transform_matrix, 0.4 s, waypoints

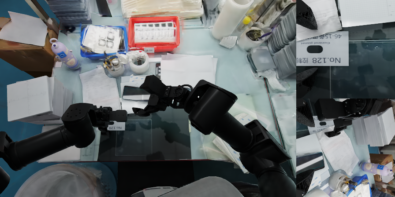R 419 84 190, 25 70 -67, 94 -34 0, 92. L 343 232 0, -1 -9 -100, -100 4 1, 84. Camera 211 26 849, 29 1 -96, -4 -100 -2
right matrix: 0.225 0.941 0.255 0.419 0.629 -0.340 0.700 0.084 0.745 0.003 -0.668 0.190; gripper: 0.092
left matrix: -0.043 -0.999 -0.010 0.343 -0.995 0.044 -0.085 0.232 0.086 0.006 -0.996 0.000; gripper: 0.084

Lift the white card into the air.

right matrix: 0.224 0.941 0.255 0.419 0.628 -0.340 0.700 0.085 0.745 0.003 -0.667 0.190
left matrix: -0.035 -0.999 -0.008 0.343 -0.996 0.035 -0.086 0.233 0.086 0.005 -0.996 0.000; gripper: 0.072
